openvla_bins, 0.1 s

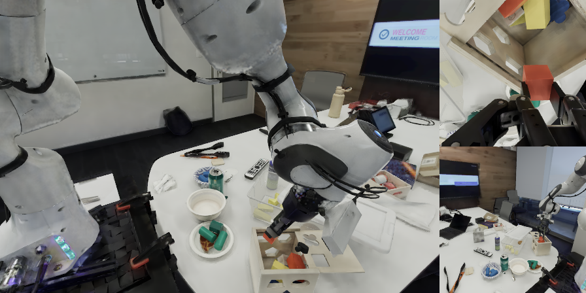R 140 217 558, -29 69 66, -69 33 -64, 28. Camera 636, 0 -89 -46

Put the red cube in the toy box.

128 128 128 128 128 128 0
